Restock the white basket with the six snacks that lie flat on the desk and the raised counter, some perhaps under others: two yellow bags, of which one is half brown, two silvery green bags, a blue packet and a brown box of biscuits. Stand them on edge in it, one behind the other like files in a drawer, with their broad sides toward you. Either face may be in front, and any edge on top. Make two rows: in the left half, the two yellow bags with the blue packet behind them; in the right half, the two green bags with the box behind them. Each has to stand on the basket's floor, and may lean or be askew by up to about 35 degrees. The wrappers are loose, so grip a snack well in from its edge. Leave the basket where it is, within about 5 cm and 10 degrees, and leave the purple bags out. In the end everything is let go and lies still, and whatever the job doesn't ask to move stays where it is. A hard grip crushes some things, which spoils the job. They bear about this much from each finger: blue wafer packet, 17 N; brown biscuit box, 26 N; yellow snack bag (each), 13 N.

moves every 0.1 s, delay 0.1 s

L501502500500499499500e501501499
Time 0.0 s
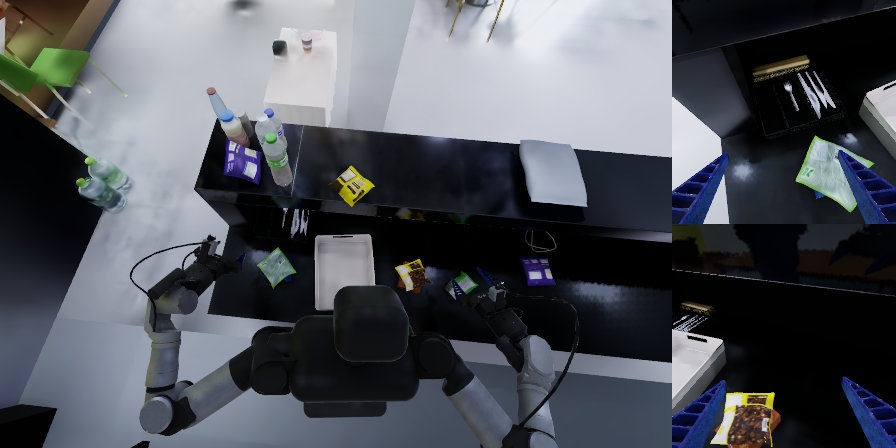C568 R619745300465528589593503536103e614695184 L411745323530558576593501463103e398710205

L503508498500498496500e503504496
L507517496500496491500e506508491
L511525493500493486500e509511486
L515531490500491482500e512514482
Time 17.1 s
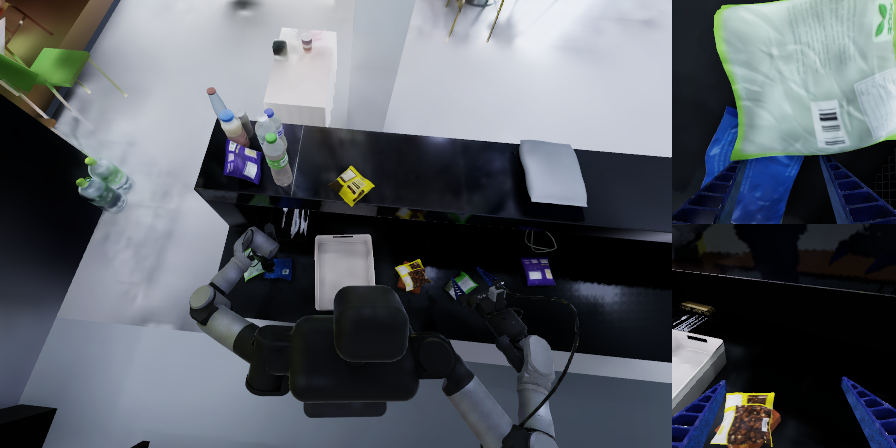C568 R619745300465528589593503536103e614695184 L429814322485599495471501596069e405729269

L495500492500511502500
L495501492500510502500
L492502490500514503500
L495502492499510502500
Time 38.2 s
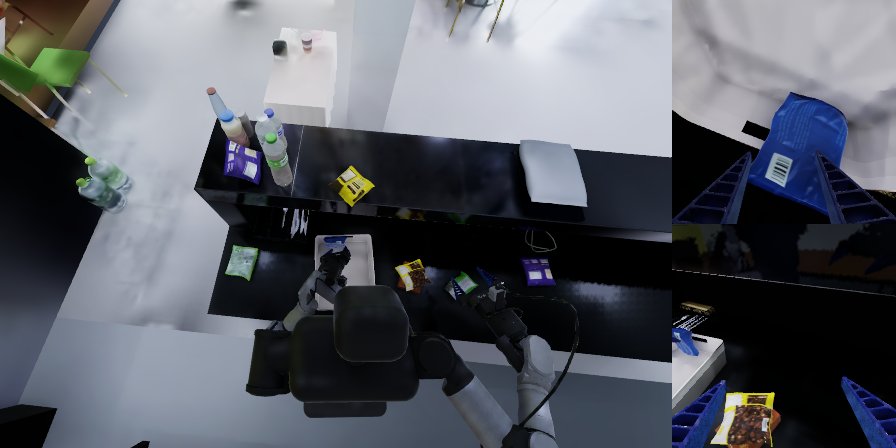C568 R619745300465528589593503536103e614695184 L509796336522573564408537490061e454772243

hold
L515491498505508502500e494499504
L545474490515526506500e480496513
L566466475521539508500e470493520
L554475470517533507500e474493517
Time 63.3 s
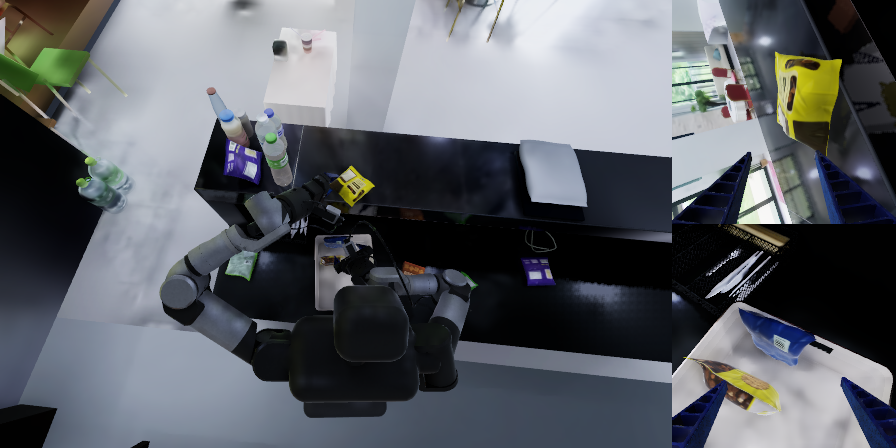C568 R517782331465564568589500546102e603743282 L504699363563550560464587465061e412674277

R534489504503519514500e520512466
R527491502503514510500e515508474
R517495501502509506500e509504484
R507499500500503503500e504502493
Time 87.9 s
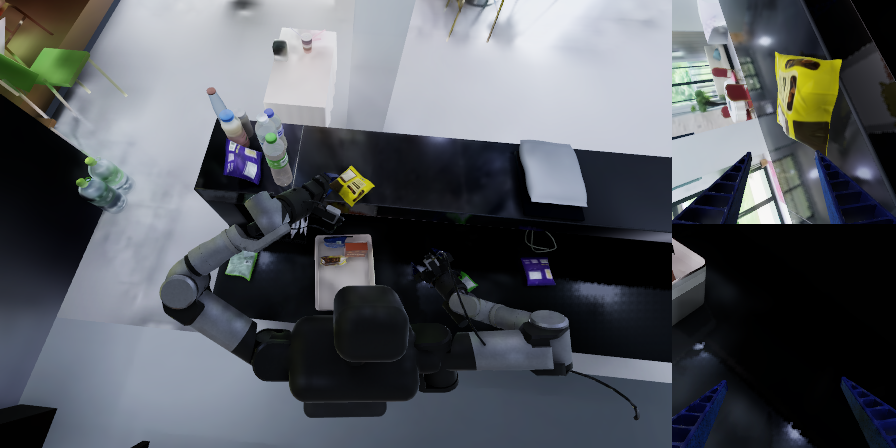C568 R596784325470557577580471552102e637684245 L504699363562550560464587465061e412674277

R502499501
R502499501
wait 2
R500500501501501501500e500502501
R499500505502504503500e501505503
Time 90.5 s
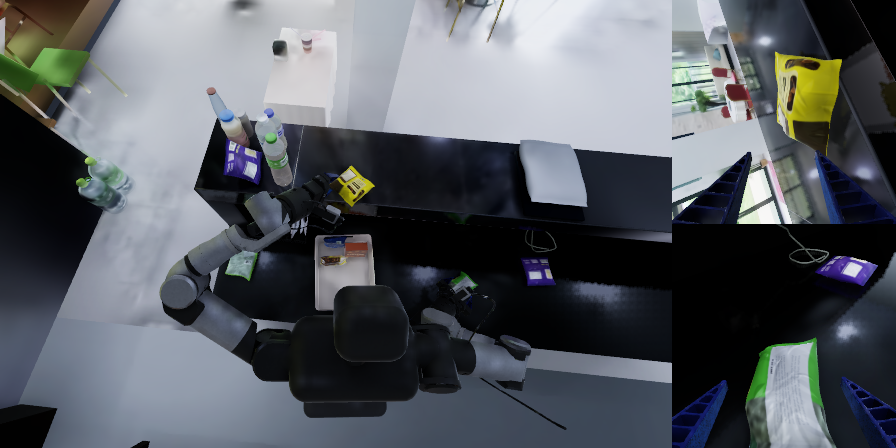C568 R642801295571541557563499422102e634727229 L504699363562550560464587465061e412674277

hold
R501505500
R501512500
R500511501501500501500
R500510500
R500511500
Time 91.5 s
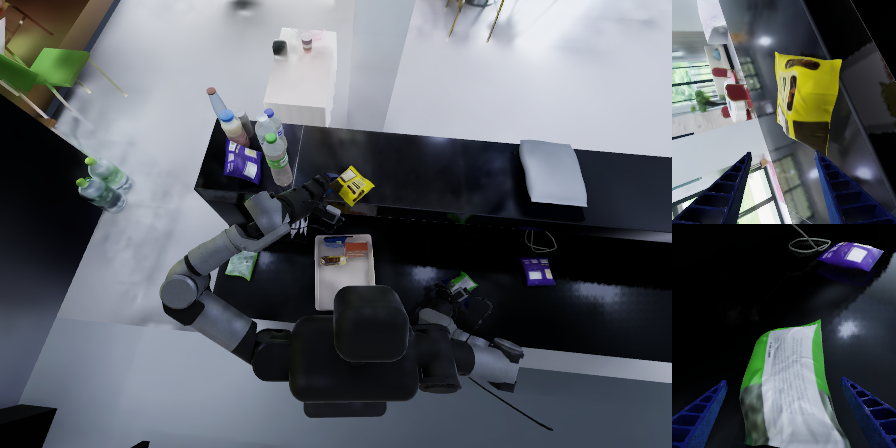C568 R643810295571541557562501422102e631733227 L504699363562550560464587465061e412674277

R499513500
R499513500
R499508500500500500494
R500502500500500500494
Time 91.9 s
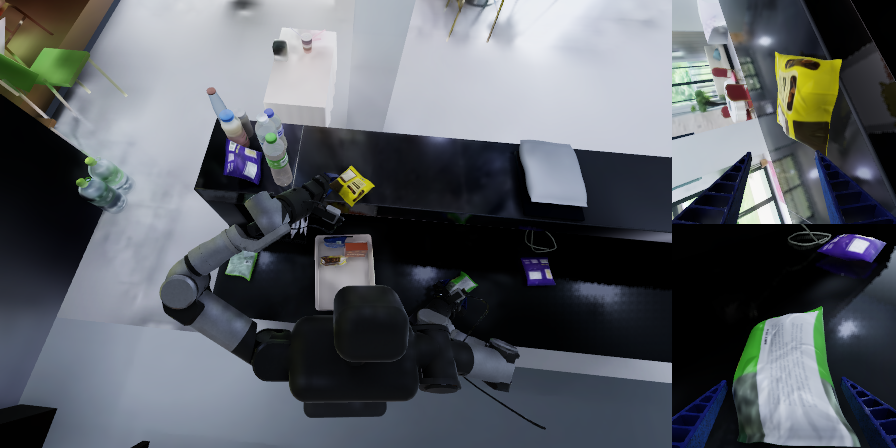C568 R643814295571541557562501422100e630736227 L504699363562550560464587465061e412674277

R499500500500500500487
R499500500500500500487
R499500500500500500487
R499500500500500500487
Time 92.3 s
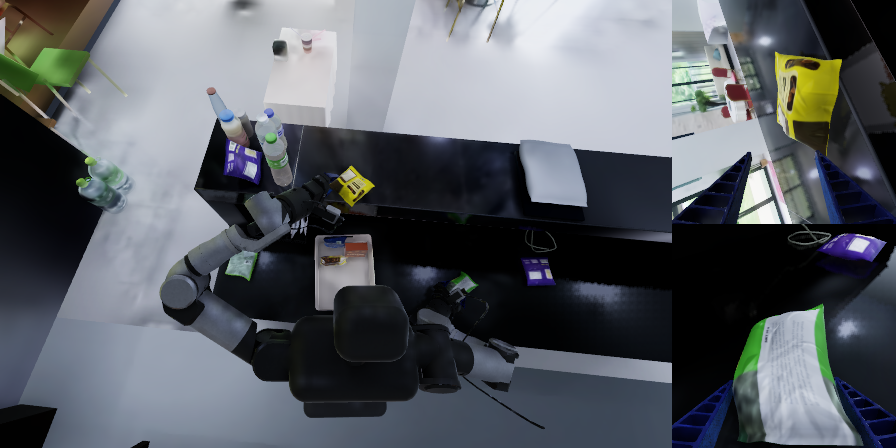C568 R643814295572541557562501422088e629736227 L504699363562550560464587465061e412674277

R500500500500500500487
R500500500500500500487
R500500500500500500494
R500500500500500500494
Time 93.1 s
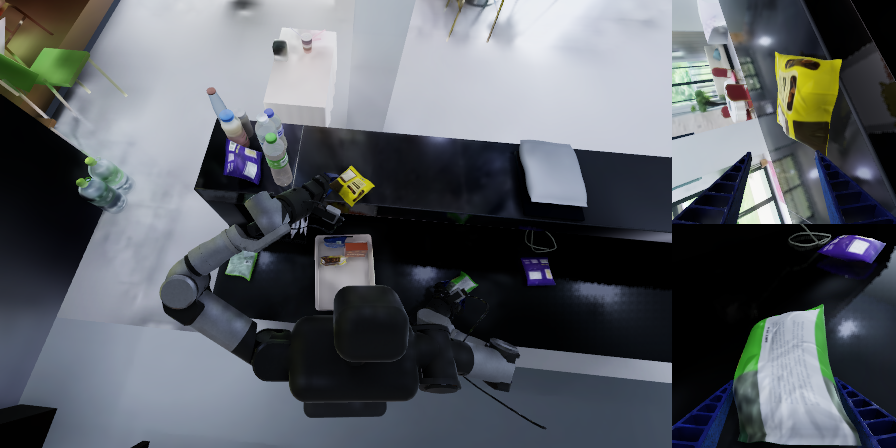C568 R642810295572541557562500422087e630734227 L504699363562550560464587465061e412674277

R494478500501502502500
R491483502501504503500
R494490503501502502500e499501496
R498496502e499501495
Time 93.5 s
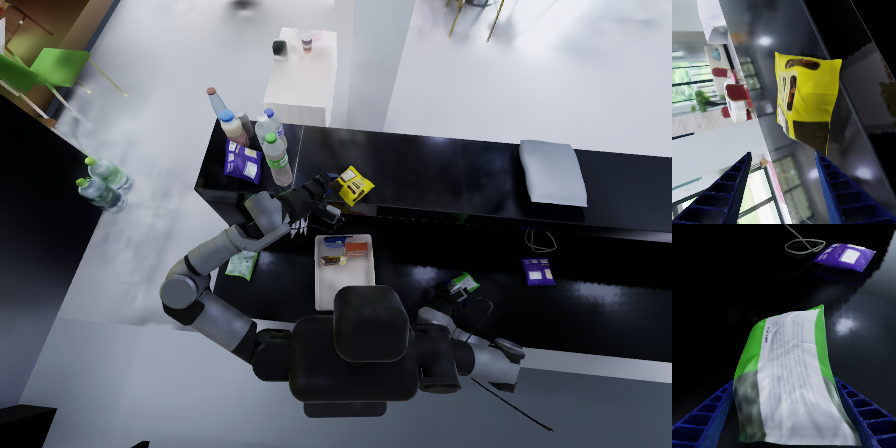C568 R639803295572542555560503420087e632732227 L504699363562550560464587465061e412674277

hold
hold
hold
R499499502499500500500e500500502
R495499505496498499500e501499506
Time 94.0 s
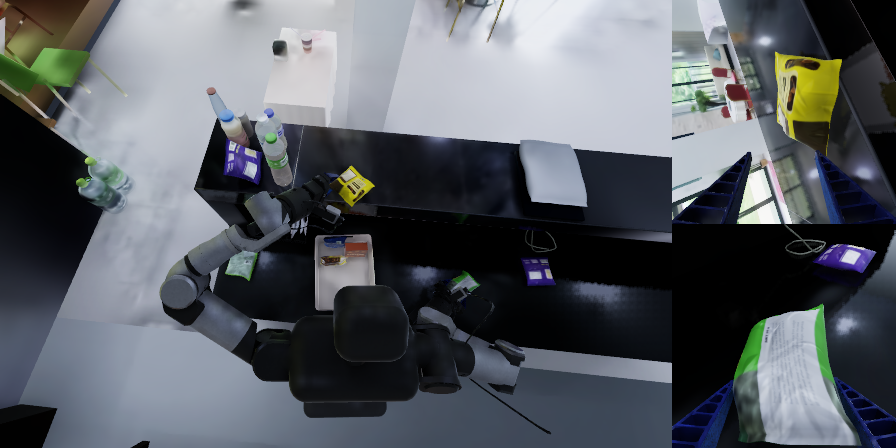C568 R639804295572543555560502420087e632732227 L504699363562550560464587465061e412674277

R490498509492495498500e503498512
R485497512488492498500e504496517
R482494514486489497500e504495522
R479492515484487495500e504493525
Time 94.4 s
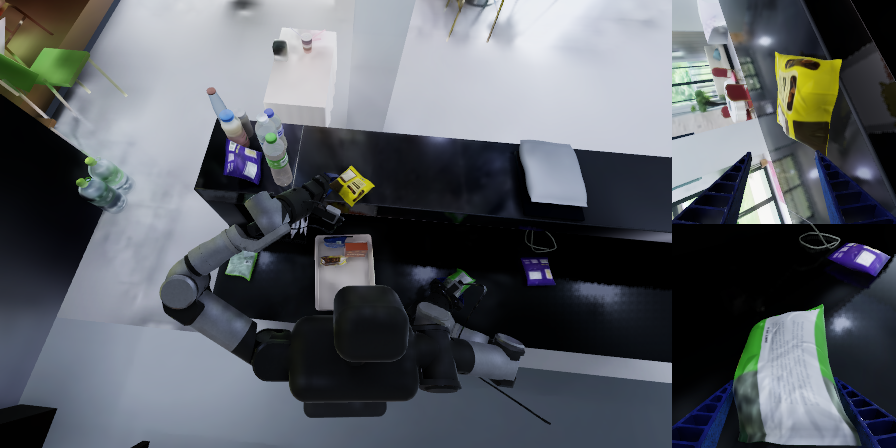C568 R633803299568550554568487428087e633731233 L504699363562550560464587465061e412674277

R478491513482485494500e504493527
R478489512481483493500e503490527
R479488508480482492500e503489526
R480487506481482492500e502488525
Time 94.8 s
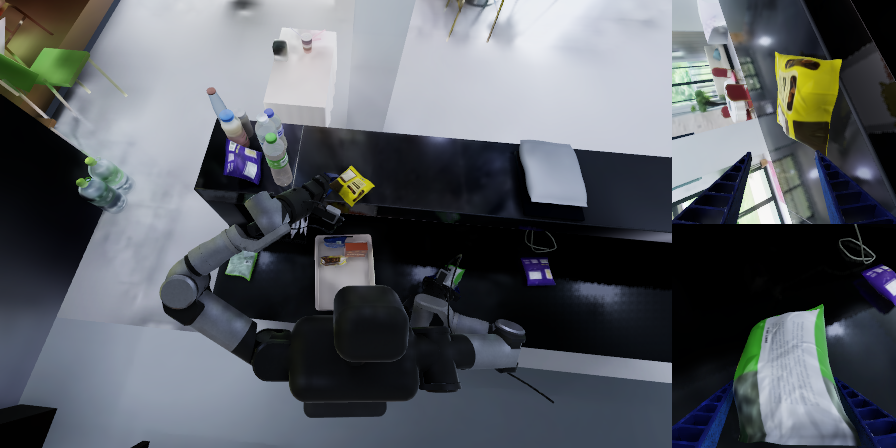C568 R624799303560559554580462453087e634728243 L504699363562550560464587465061e412674277

R484486504482483492500e502487522
R487487502484485493500e501488518
R490488501487487494500e501489515
R494491499490490495500e501491511
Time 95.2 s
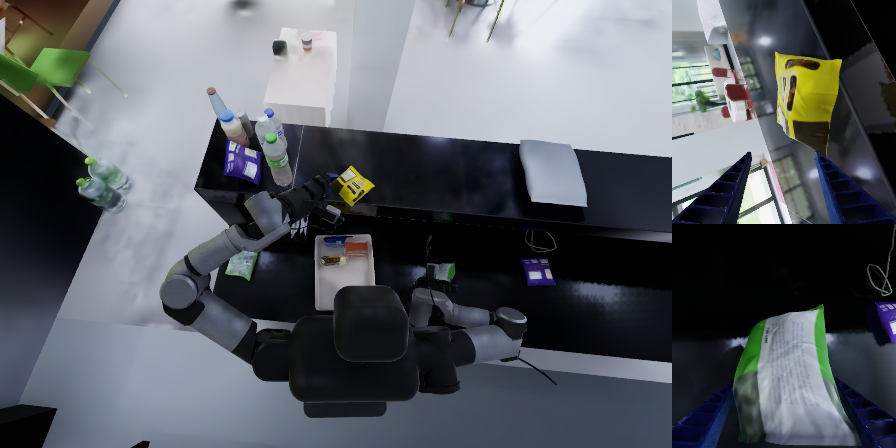C568 R619795304555566552582447480087e634724250 L504699363562550560464587465061e412674277

R497494499494494496500e500494507
R500497499498498498500e500498503
hold
hold
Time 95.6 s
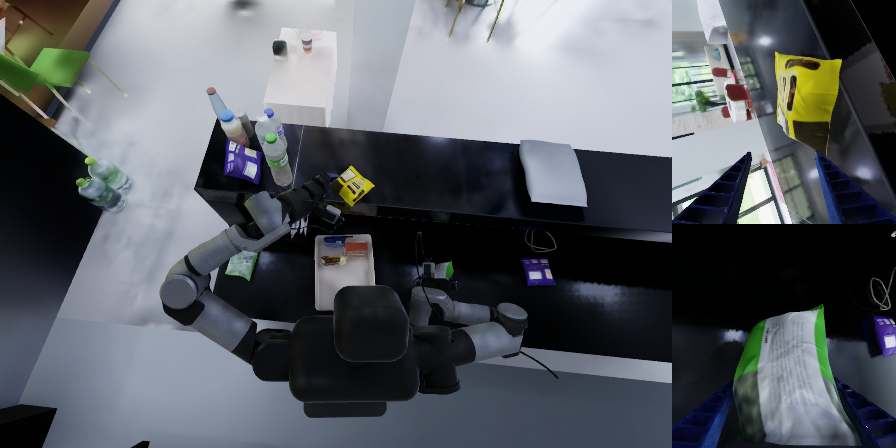C568 R617793303554567551581443490087e635722253 L504699363562550560464587465061e412674277

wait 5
R499500501499499500500e500499501
R497500502498497500500e500499502
R494500506497495499500e499498504
R491499509495492499500e499498507
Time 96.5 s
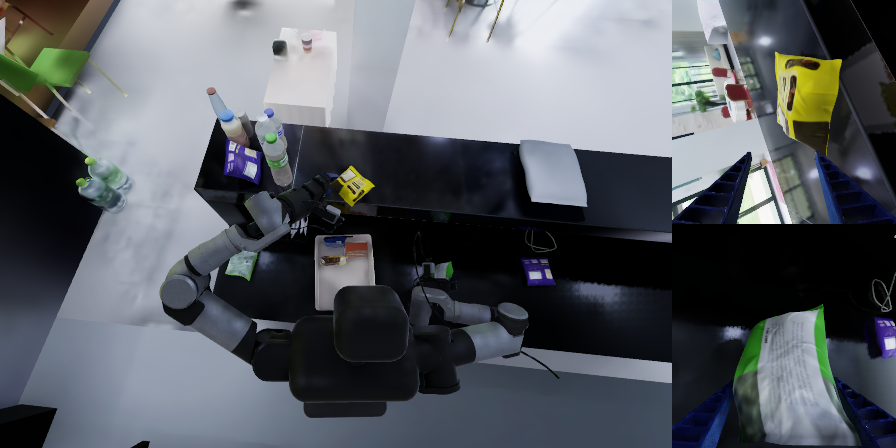C568 R617793304553568551581442493087e635721253 L504699363562550560464587465061e412674277

R488499510493490499500e499497509
R486497513492488498500e498495511
R482496515491485498500e498495513
R480496515490483498500e498493513
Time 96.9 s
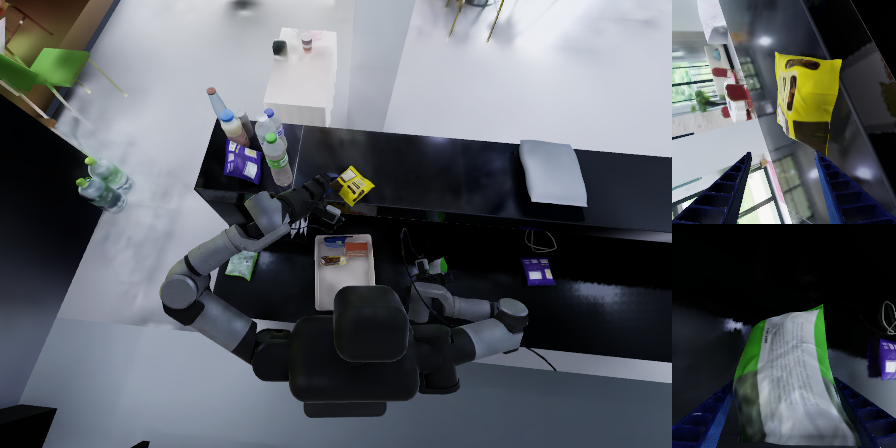C568 R612793307546573550579440514087e634720257 L504699363562550560464587465061e412674277

R479494516490482498500e497492513
R476492517490480498500e497491514
R474490517490478497500e496489515
R473488516490476497500e496488515
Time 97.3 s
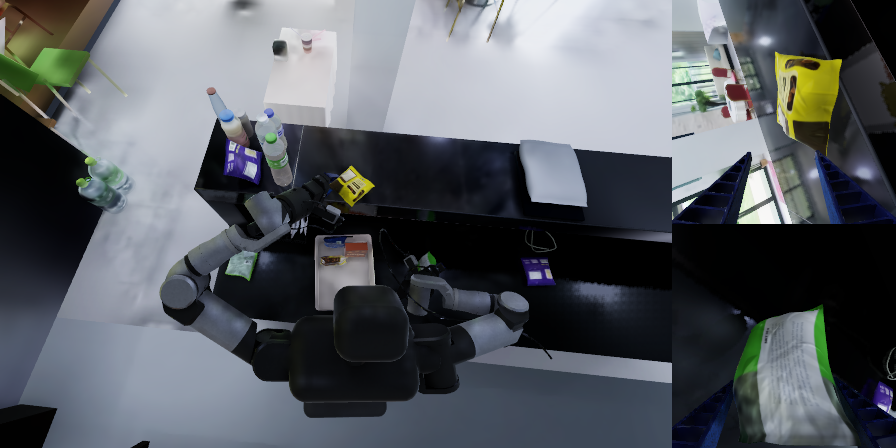C568 R601791313533581549566443549087e633716263 L504699363562550560464587465061e412674277

R471488515490475497500e496487514
R469486514491475497500e495487515
R468484512492474498500e495486514
R467484509492473498500e496485512
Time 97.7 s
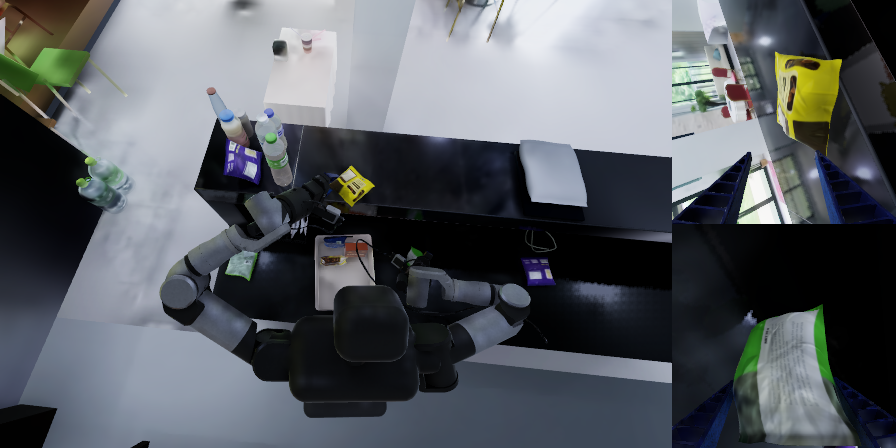C568 R589786317519587545539451578087e631710269 L504699363562550560464587465061e412674277

R468481509493473498500e495484512
R467480507494472498500e495484511
R468479505496473498500e495484510
R469479503496474498500e494484510
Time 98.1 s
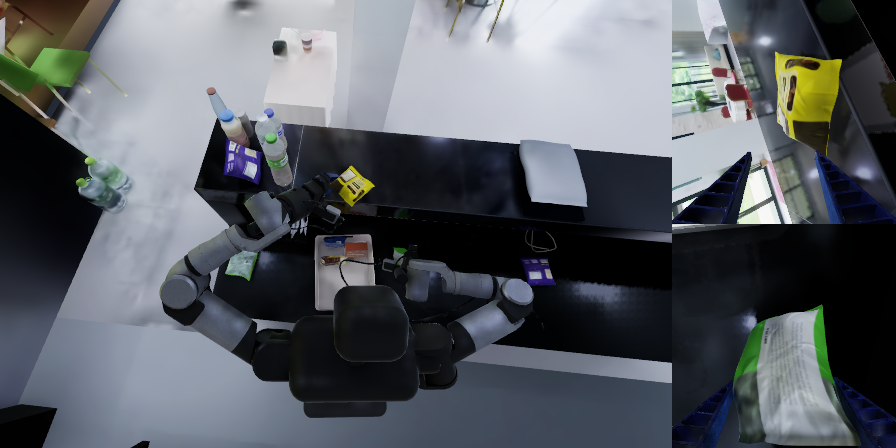C568 R577780319506591541507459591087e630705272 L504699363562550560464587465061e412674277

R470479500497474498500e495484508
R472479500498476499500e495485507
R473480498498477499500e495486506
R475481498499479499500e495487505
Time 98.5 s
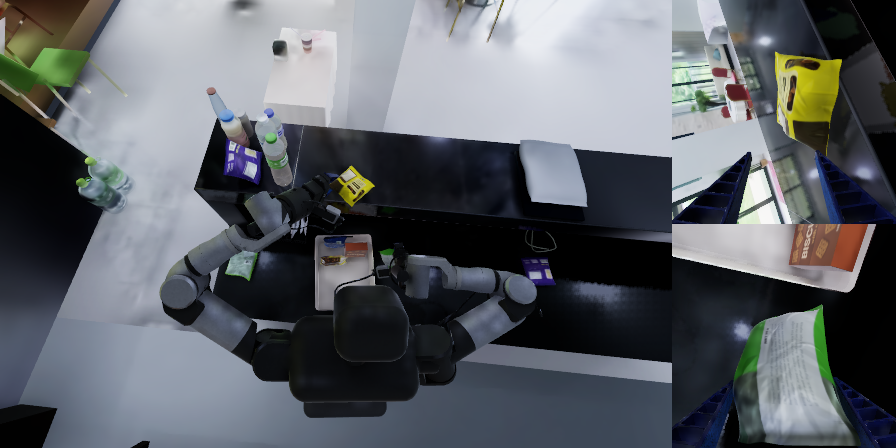C568 R565773317495593535471465589087e628699275 L504699363562550560464587465061e412674277

R478482497500481500500e496488504
R481484497500484500500e497489502
R484486497500486500500e497490503
R486489497500488500500e497493502
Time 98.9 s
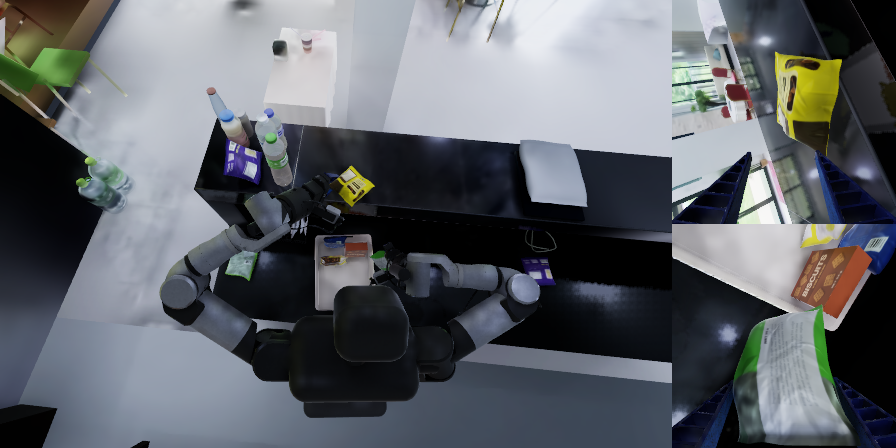C568 R556766315486594531446466577087e626694277 L504699363562550560464587465061e412674277

R491492498500492500500e498495502
R494494500501496500500e498497502
R497497501e499498501
R498499501
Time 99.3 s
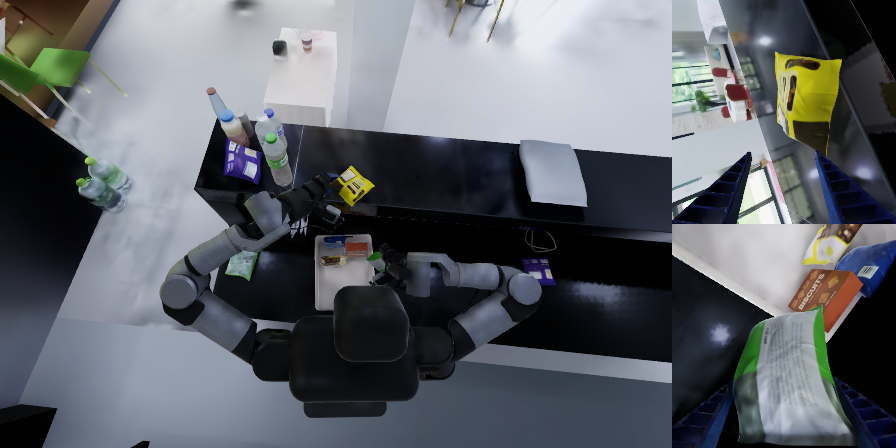C568 R554764314484594530441467573087e626692277 L504699363562550560464587465061e412674277

hold
hold
hold
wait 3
R497502500499499500500e498501503
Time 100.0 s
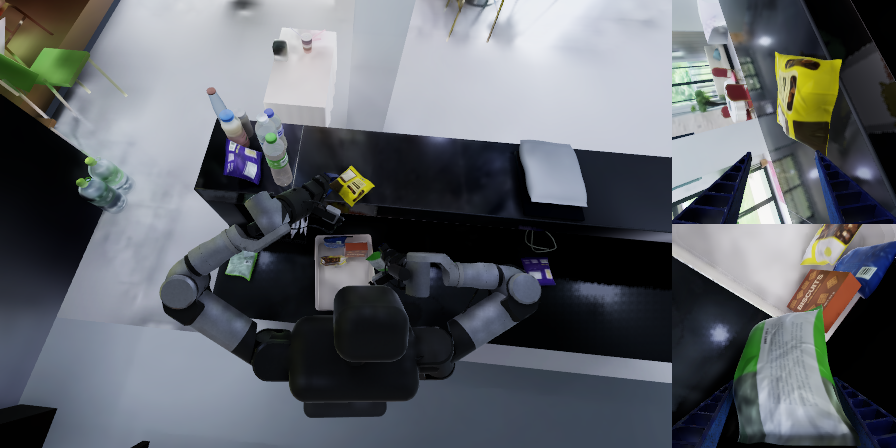C568 R553764314484594530441466573087e625693279 L504699363562550560464587465061e412674277

R488508500498496499500e491504512
R477515499497491498500e481508524
R468523498496487496500e471509533
R465530497495484493500e459508538
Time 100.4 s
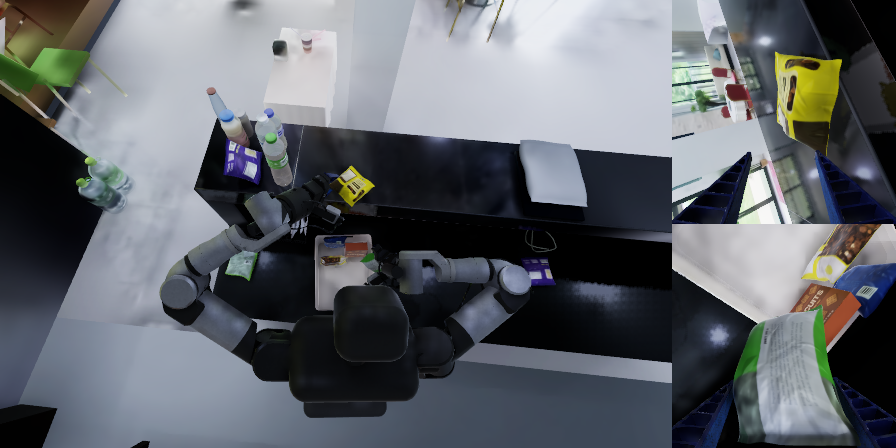C568 R545769314483595525432471567087e617695287 L504699363562550560464587465061e412674277

R465534495496481489500e449506540
R469537496499479485500e441503537
R477538497502478482500e435500531
R486535501504479480500e436497523
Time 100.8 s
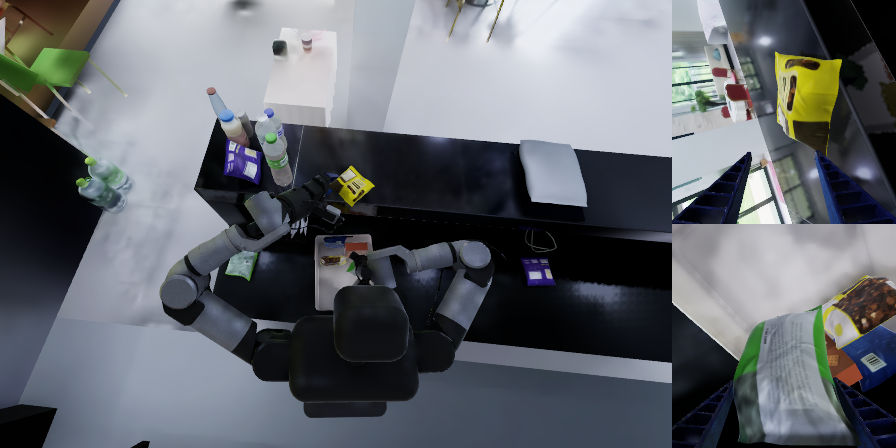C568 R532782312493598519413485547087e598697300 L504699363562550560464587465061e412674277

R494530506506481480500e440495515
R499523510507484483500e448494508
R502516511506488486500e461495503
R502508509504492491500e476497501
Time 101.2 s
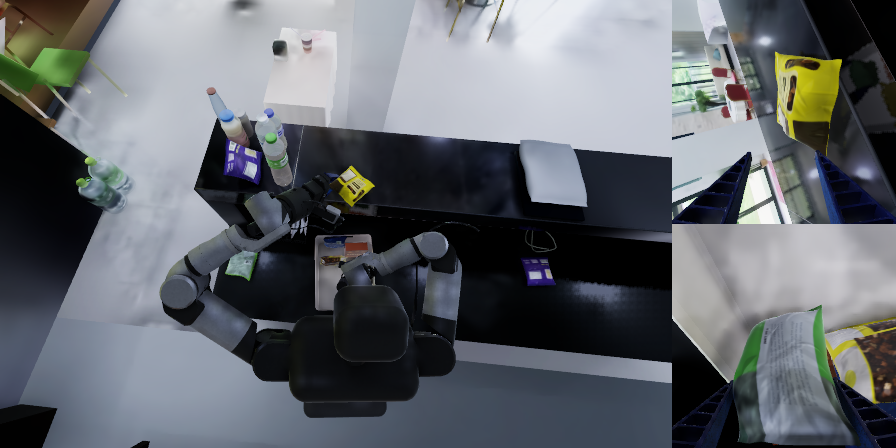C568 R529794314512596527403506523087e576695306 L504699363562550560464587465061e412674277

R502502505502497496500e491499500
R502500502
hold
hold
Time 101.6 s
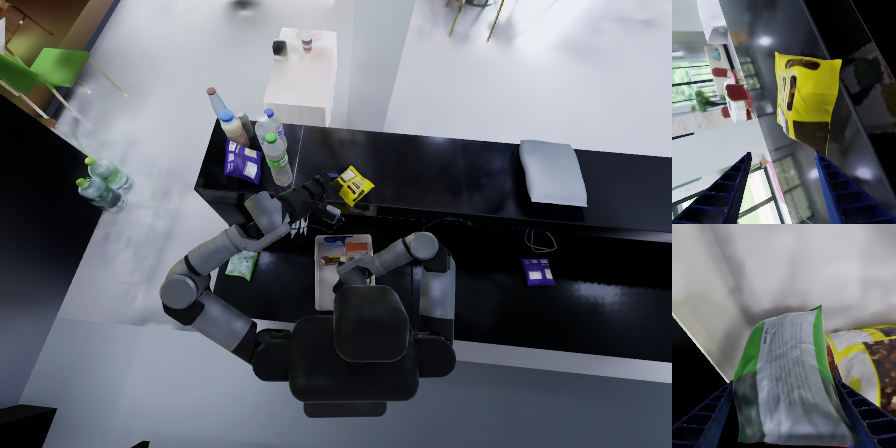C568 R529795316516594530402511519087e571695306 L504699363562550560464587465061e412674277

hold
R500501500
R499503501
R499504501
R500504501
R499503501
R499503501
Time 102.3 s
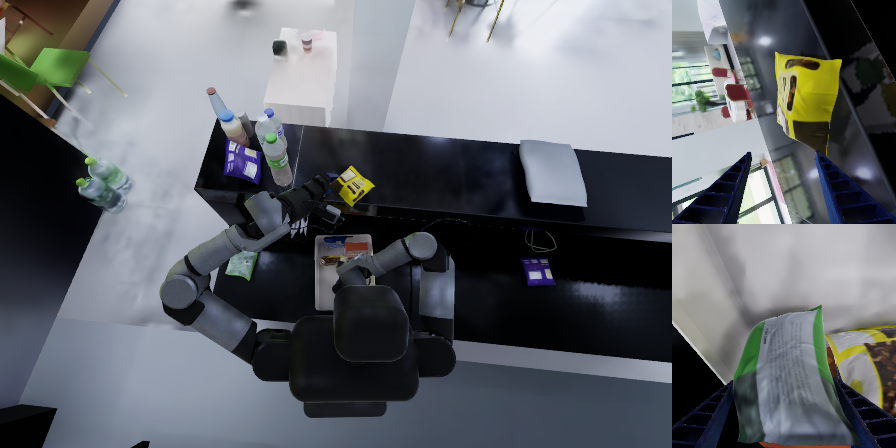C568 R529796317516594530402511519087e571696306 L504699363562550560464587465061e412674277

R499504501
R499504500
R499504501
R499503501
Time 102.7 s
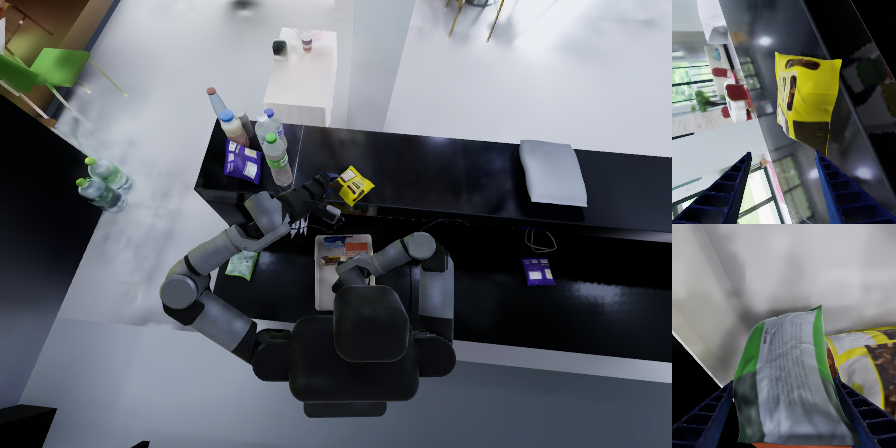C568 R529797317516594530402511519087e570696306 L504699363562550560464587465061e412674277

R500503500
R500504499
R500504499
R500504499
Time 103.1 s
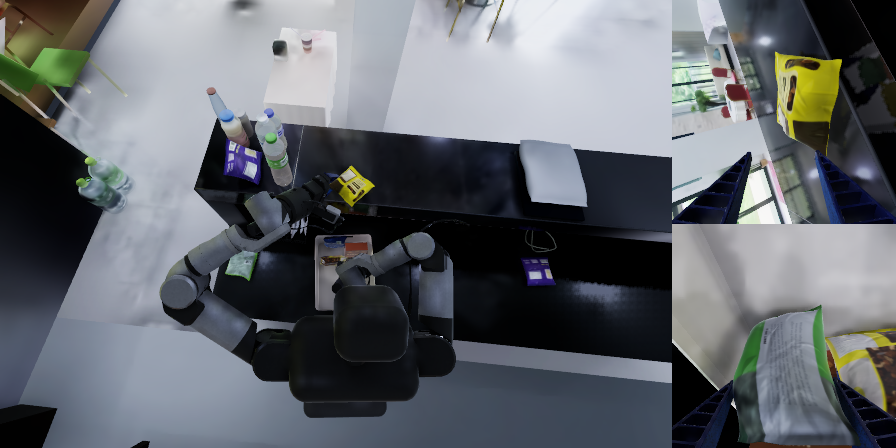C568 R529799318516594530402511519087e570697306 L504699363562550560464587465061e412674277

R499504499
R500503499
R500503499
R500503500e503507500
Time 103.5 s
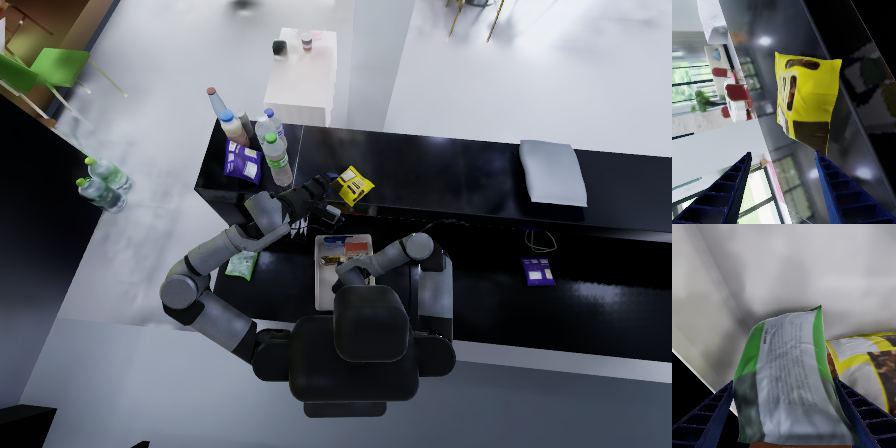C568 R529800317516594530402511519087e570698306 L504699363562550560464587465061e412674277

R500504499e503508500
R500500500
R500500500
hold
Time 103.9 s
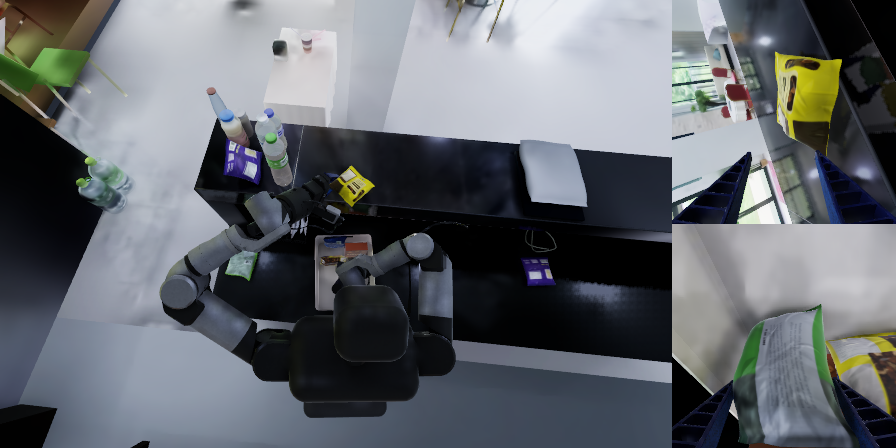C568 R529800318516594531402511518086e570700306 L504699363562550560464587465061e412674277

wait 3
R500500500
R500499500
R500499500501500500517
R500499500501500500517
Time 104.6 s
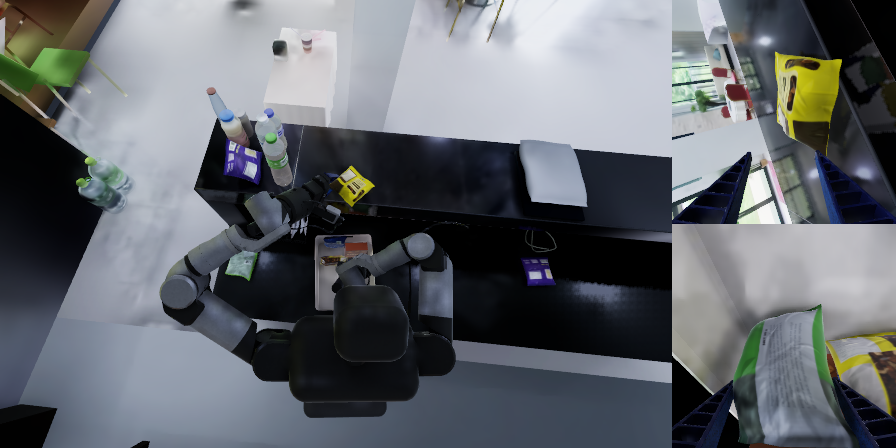C568 R529800318516594530402510519091e571700306 L504699363562550560464587465061e412674277

R500499499500499499511
hold
hold
hold
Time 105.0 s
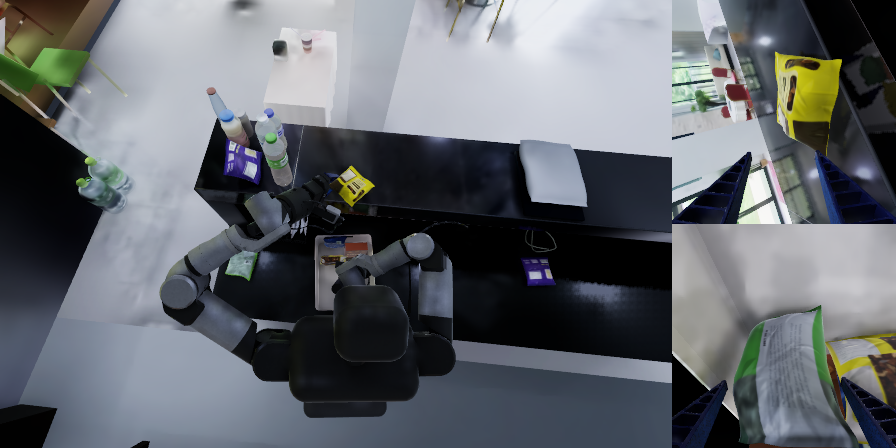C568 R529800318516594530402511518102e570699306 L504699363562550560464587465061e412674277

hold
R500498500
R500497500
R499490499
R499484498
R498475498
R498469497
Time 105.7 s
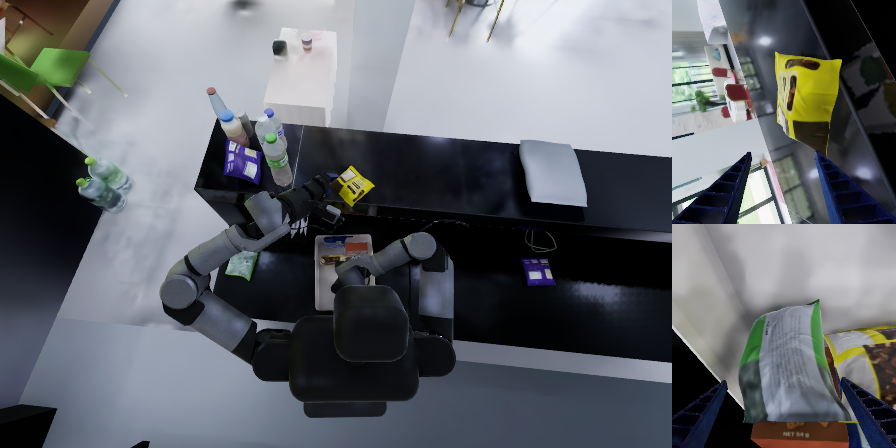C568 R529794317517594530402512519102e571696306 L504699363562550560464587465061e412674277

R498479499
R499493500
hold
hold
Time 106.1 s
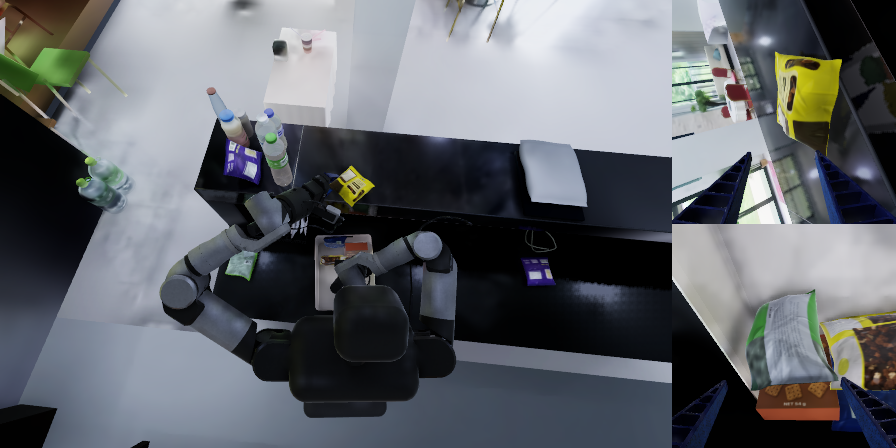C568 R528788317517594531402511518102e572693306 L504699363562550560464587465061e412674277

hold
R500501499500501501500e503502500
R499501497500504504500e508507501
R497502496499508508500e516513501
R497502495498511511500e524520500
R499502495498515513500e530526498
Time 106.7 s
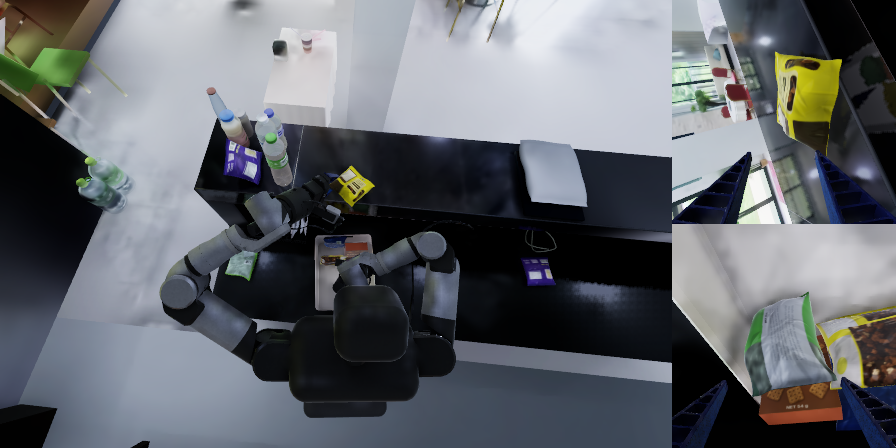C568 R528789315510595528404502528102e578697305 L504699363562550560464587465061e412674277

R502501497498520515500e535530495
R508500501499524516500e540533490
R516498505500527516500e544534484
R525498508501530516500e546533478
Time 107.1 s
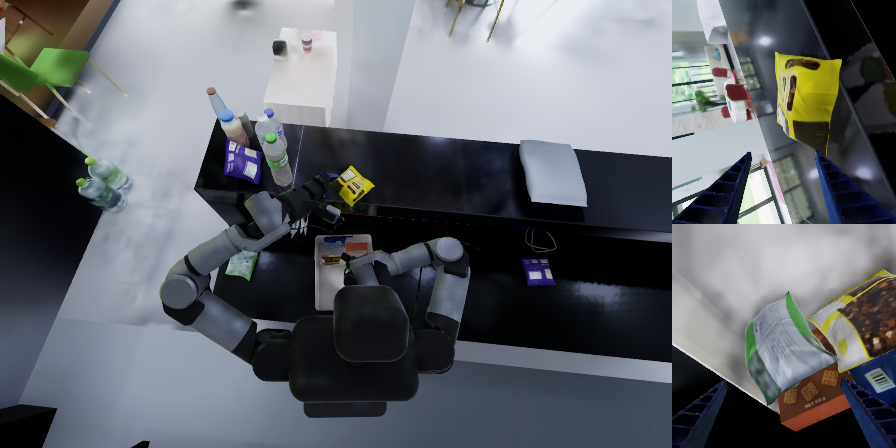C568 R531789316498596527420482558102e593709301 L504699363562550560464587465061e412674277

R535498511503533514500e547531472
R546498512504535512500e545528467
R555498511505536510500e544523462
R564497509506536507500e541517460
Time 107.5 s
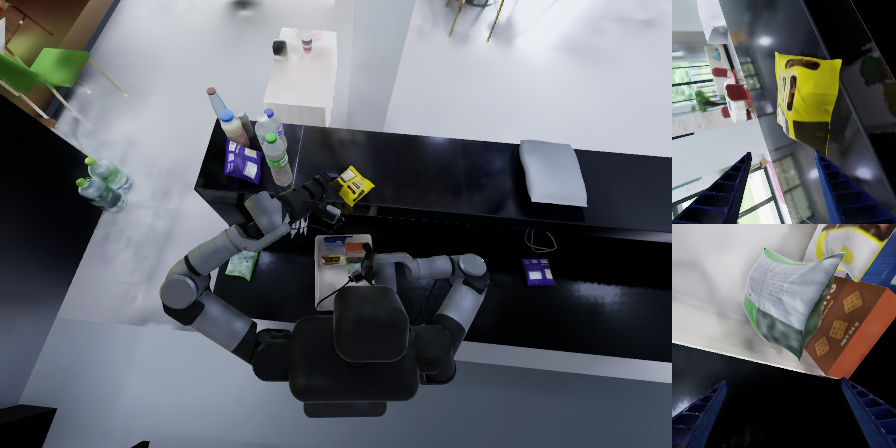C568 R546788321496594533456468584102e609719291 L504699363562550560464587465061e412674277

R568496505507534504500e537511459
R570494501508532501500e532506460
R567492497508529499500e527501462
R562490494508525498500e523497465
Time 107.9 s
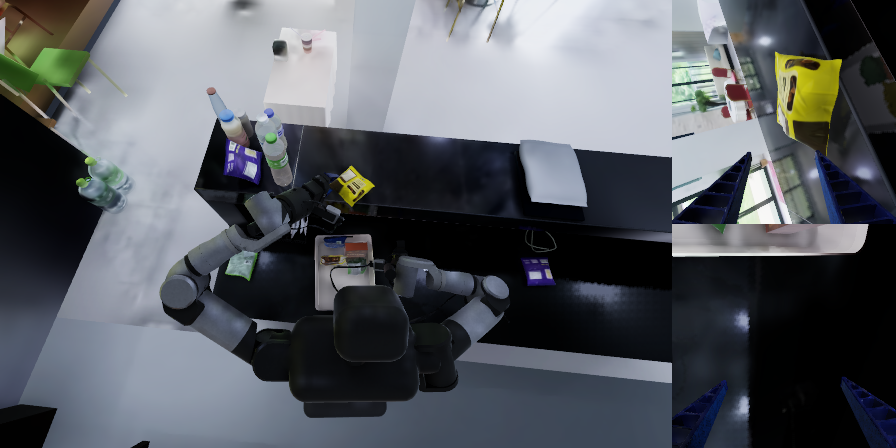C568 R574785323510590543501457590102e624723275 L504699363562550560464587465061e412674277

R554489493508521498500e519495470
R544490492507517498500e514494476
R532492494505512498500e509495483
R518495496503507498500e505497491
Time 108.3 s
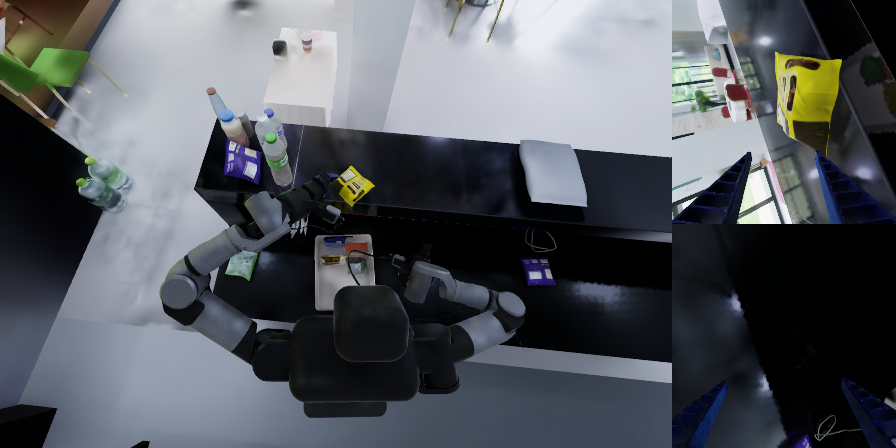C568 R595781320526585547524448582102e631721264 L504699363562550560464587465061e412674277

R507498499501503499500e501499497
hold
hold
hold
